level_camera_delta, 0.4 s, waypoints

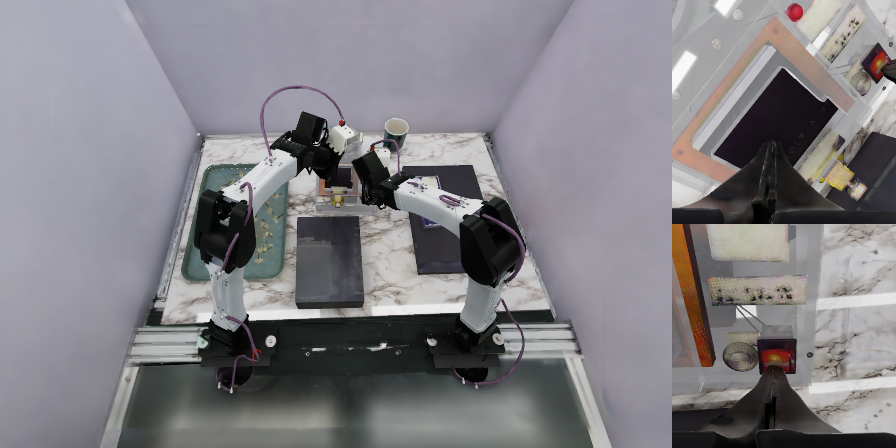R 114 750 525, 3 73 69, 100 -3 -2, 0. L 2 694 573, 60 66 44, 60 -2 -80, 0. Camera 851, 0 87 49, 100 0 0

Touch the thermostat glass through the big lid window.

R500480508502500502500 L500498501501500500500
